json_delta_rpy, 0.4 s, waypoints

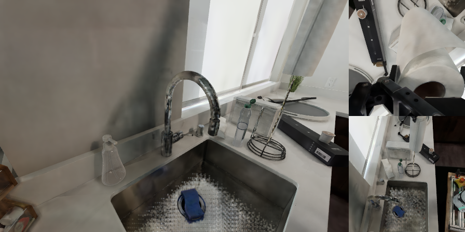R 468 -221 626, 16 -14 -98, 65 76 0, 86. Camera 271 487 434, 75 -52 -42, -55 -83 5

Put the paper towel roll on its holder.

{"arm": {"position": {"x": -0.2, "y": 4.4, "z": -166.1}, "rotation": {"roll": 0.2, "pitch": 0.1, "yaw": 0.1}, "grip": 0.51}}
